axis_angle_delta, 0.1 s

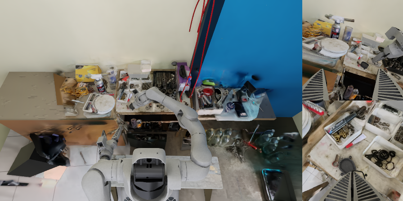R 595 119 79, 36 25 -90, 58 -82 0, 1. L 332 264 186, 92 0 -39, 13 -94 30, 119. Camera -146 -9 1354, 52 0 -85, 0 -100 0

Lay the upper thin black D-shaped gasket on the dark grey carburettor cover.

right position: -0.1 0.4 0.1; rotation: 0.76 -0.14 -0.63 0.3; gripper: 0.0
